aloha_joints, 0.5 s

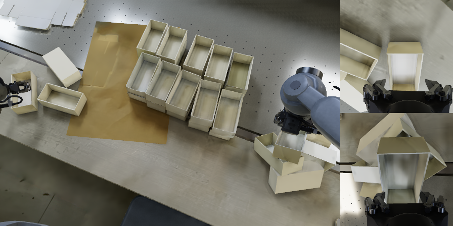R joints 52 59 -101 85 -12 34 -66, 585 -239 126, 21 -29 -93, 5 96 -28, 77. L joints 135 -14 -90 -89 71 -38 27, 375 723 76, 40 30 -87, -59 81 0, 89. Camera 115 7 967, 39 16 -90, 38 -92 0
[2.349, -0.240, -1.565, -1.549, 1.248, -0.671, 0.472, 1.00, 0.902, 1.032, -1.766, 1.481, -0.215, 0.595, -1.160, 0.86]

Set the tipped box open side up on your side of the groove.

[2.349, -0.240, -1.565, -1.549, 1.248, -0.671, 0.472, 1.00, 0.955, 1.022, -1.760, 1.505, -0.176, 0.618, -1.192, 0.82]
